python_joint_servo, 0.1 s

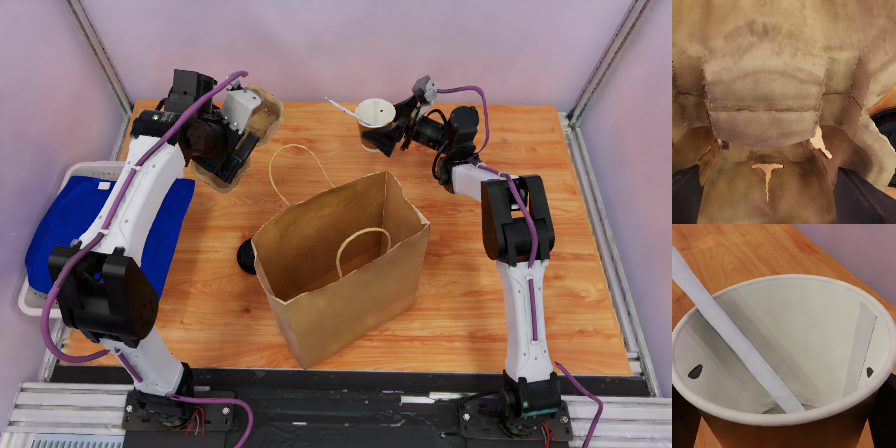R joints 10 143 99 53 -54 14, 585 -56 145, 43 90 10, 90 -42 -11, 79. L joints -9 97 95 -51 5 27, 420 243 215, 57 -18 -80, -54 -81 -20, 63. Camera -162 11 959, 51 2 -86, 2 -100 0
right.servo_j([0.178, 2.500, 1.736, 0.929, -0.941, 0.241])
right.gripper.move(0.079)
left.servo_j([-0.149, 1.700, 1.663, -0.892, 0.096, 0.478])
left.gripper.move(0.063)

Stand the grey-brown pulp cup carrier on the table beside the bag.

right.gripper.move(0.078)
left.servo_j([-0.196, 1.819, 1.790, -0.925, 0.059, 0.414])
left.gripper.move(0.069)
